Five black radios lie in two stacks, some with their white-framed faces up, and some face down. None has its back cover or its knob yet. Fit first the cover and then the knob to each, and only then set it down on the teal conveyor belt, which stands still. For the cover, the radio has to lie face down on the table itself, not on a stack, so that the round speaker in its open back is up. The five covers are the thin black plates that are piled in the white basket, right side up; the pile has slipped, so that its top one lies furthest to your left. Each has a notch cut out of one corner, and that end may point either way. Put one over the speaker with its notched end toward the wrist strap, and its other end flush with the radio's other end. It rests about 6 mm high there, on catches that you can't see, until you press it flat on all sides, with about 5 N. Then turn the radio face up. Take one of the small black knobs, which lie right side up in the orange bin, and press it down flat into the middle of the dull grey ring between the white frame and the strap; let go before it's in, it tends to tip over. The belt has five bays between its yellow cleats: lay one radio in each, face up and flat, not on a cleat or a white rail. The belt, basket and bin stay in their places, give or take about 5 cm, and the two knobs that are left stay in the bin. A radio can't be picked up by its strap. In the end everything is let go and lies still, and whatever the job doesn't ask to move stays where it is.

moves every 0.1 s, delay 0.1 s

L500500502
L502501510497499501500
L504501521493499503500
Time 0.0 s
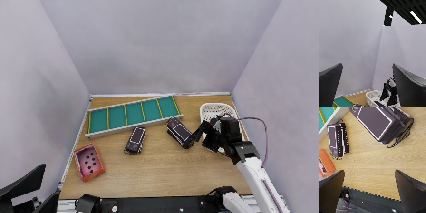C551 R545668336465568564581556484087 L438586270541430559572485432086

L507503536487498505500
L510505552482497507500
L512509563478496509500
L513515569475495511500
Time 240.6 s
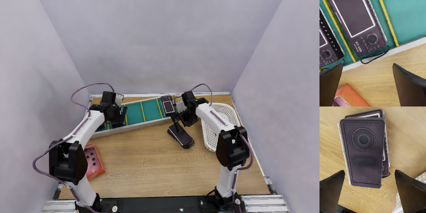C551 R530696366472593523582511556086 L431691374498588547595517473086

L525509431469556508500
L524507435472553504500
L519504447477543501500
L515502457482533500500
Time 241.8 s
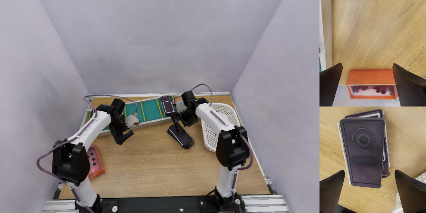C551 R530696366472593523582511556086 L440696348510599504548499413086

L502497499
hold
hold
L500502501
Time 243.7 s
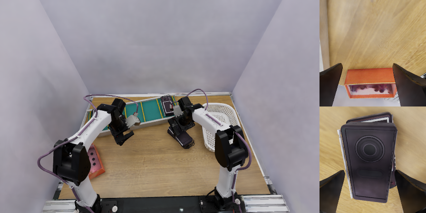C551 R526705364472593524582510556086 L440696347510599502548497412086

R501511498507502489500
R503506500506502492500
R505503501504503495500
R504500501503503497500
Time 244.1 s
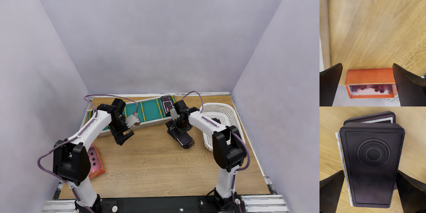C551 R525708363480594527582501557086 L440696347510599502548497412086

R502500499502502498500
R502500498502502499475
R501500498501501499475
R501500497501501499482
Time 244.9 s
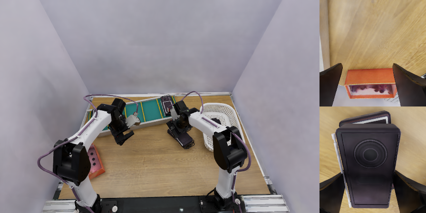C551 R526708364482594530583498556076 L440696347510599502548497412086

hold
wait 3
R500483500
R500466499
R490448488499495500490
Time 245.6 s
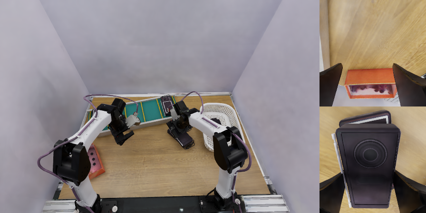C551 R526708363483594529583498556076 L440696347510599502548497412086

R479431481502490501490
R462443462503482502490
R452463445502477502490
R450485433500473500490
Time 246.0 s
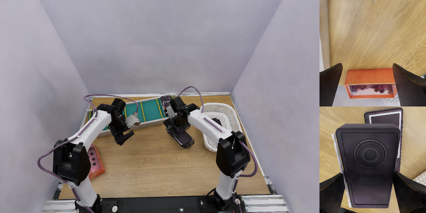C551 R519693356480593529577497564076 L440696347510599502548497412086

R451502429498472499490
R455507431497472498490
R455505434499472500490
R456503437500473501490
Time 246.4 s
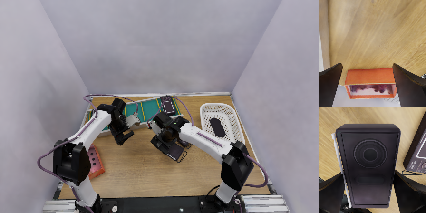C551 R503693331474595520555497583076 L440696347510599502548497412086

R457504438500473502490
R465518454501479503490
R473532470501485503490
R484543488500492503490
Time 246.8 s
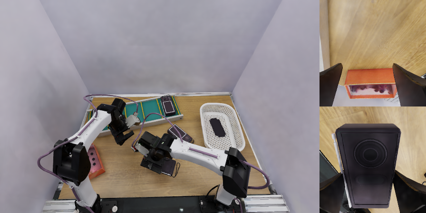C551 R492697309472595512531498595076 L440696347510599502548497412086

R487546501501496504490
R486540507501498505490
R485536508501498504490
R486524508501498504490
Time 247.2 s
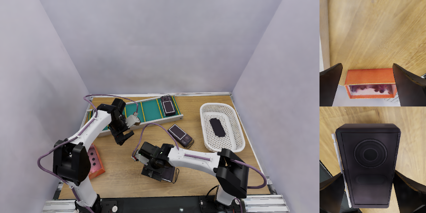C551 R492708305471595511528498596076 L440696347510599502548497412086

R487514508501498503490
R490509507500498503490
R492507506
R493508505
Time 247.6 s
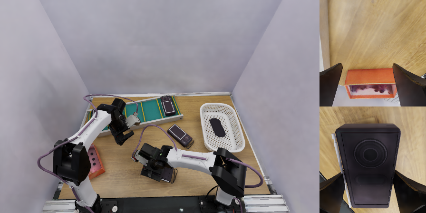C551 R490711306469594512528497596076 L440696347510599502548497412086

R494508504
R495514503
R496516503
R497511503500499501514
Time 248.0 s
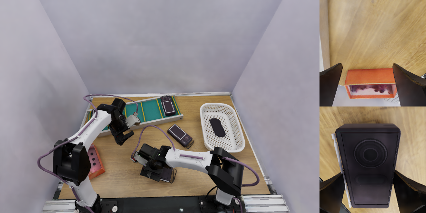C551 R489714306469594511526498597076 L440696347510599502548497412086

R499507502500500501511
R500503501499500500510
R502503500
R504504499
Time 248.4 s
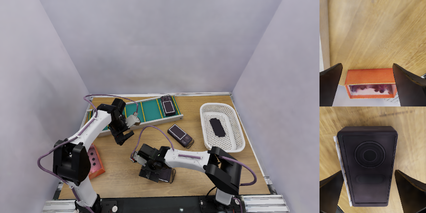C551 R488715307467594511525497597086 L440696347510599502548497412086

R504504499
R504504499
R504492499
R504480499
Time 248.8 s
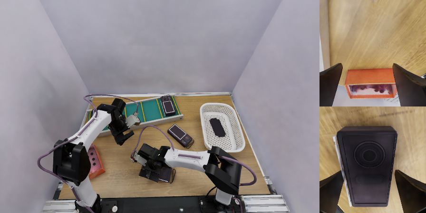C551 R488715307467594511525498597086 L440696347510599502548497412086

R503466499
R499454500
R501434502
R505419502501501502500
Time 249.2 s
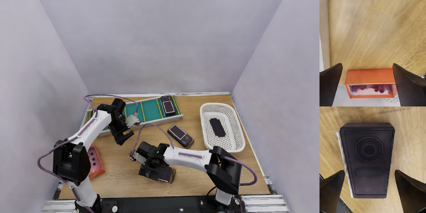C551 R488710307470595509525499597086 L440696347510599502548497412086

R525422517501508501500
R546434531500514499500
R568461543498520495500
R576480548497523494500
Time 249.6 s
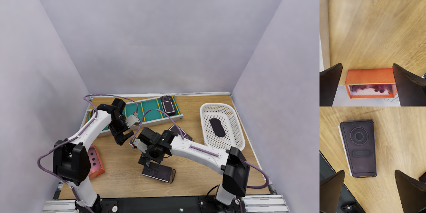C551 R492690316468594514535498594086 L440696347510599502548497412086

R574488547497522495486
R571489546498521496486
R570488544499520498490
R569487544499520498500
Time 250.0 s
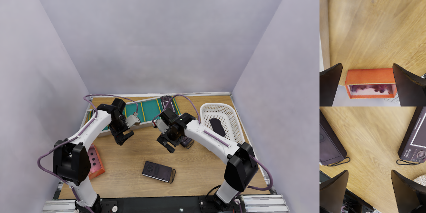C551 R516689335478596517559499581073 L440696347510599502548497412086

R568487545500519499500
R567489545499519498500
R568495542497519497500
R569497539496519497500
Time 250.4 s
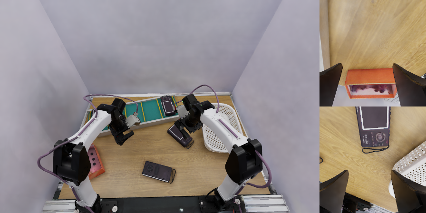C551 R539687353484596523578498563073 L440696347510599502548497412086

R571497537496519497500
R572495535497519498500
R573495533497520498500
R574496531497520498500
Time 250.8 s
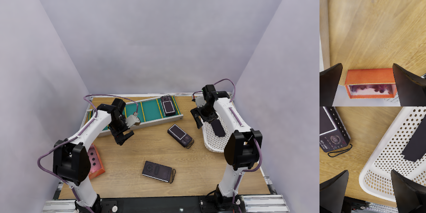C551 R563687369491597524590498543073 L440696347510599502548497412086

R571502527496519498500
R567508524495518498500
R549525514494514498500
R533538507494510498500
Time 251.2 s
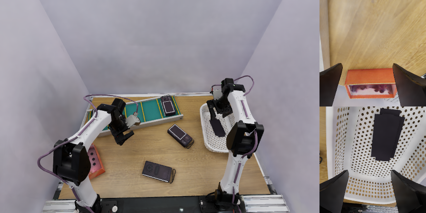C551 R587689382497597525598498522073 L440696347510599502548497412086

R515548498494505498500
R506553500496503498500
R502547502498502498500
R501538506
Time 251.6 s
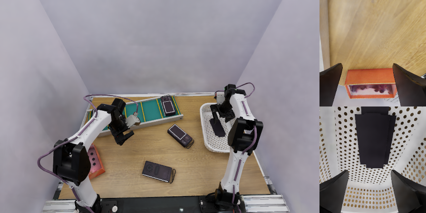C551 R593704381497598517599500517073 L440696347510599502548497412086

R501521507501501497500
R501508506502501497500
R501502504501501497500
hold
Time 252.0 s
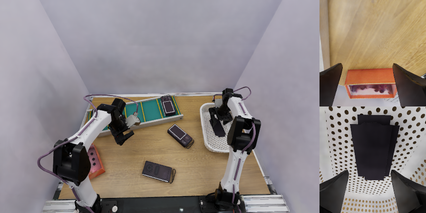C551 R593711382497598518599499517073 L440696347510599502548497412086

R499501499
R499501498
R500501498
R499501498
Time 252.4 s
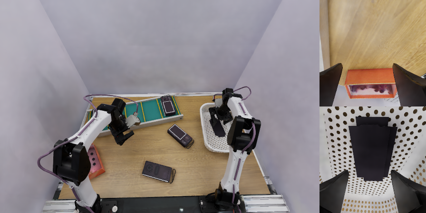C551 R594711383499598519599498517073 L440696347510599502548497412086

R498501498
R498501498
R497501499
R498500499
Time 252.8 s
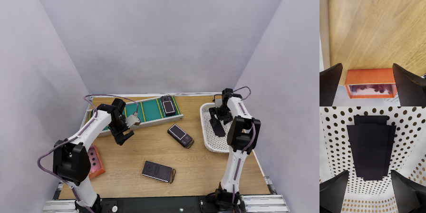C551 R594711382500598518599497516073 L440696347510599502548497412086

hold
hold
hold
hold
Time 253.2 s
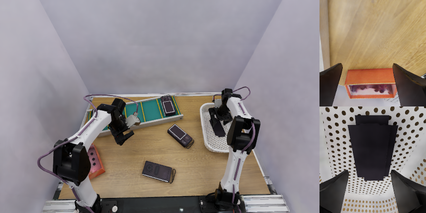C551 R593711382500598518599497516073 L440696347510599502548497412086

R500508501500501501500
R501517502
R501516502
R501512503
R502506504
R502502504
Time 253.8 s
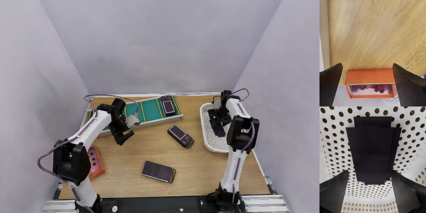C551 R593715382500599517599498515073 L440696347510599502548497412086

R502506503
R502510502
R502513501
R501515501
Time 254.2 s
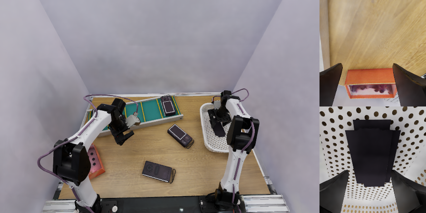C551 R593716382500598518599497515073 L440696347510599502548497412086

R502511502
R502507502
R502504502
R502502501
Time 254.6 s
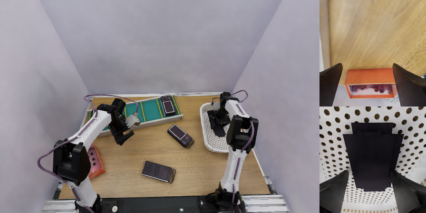C551 R593719382500598517599498515073 L440696347510599502548497412086

R502502501
R501502501
R501502500
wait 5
R500501500500500500477
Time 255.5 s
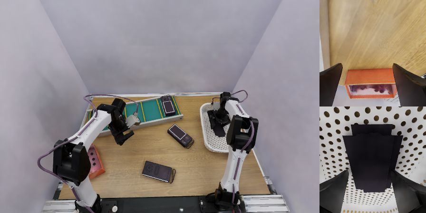C551 R593719382500598518599497515073 L440696347510599502548497412086

R500501500500500500477
R499501499500500501483
R498501499500500501488
R498501499500500501488
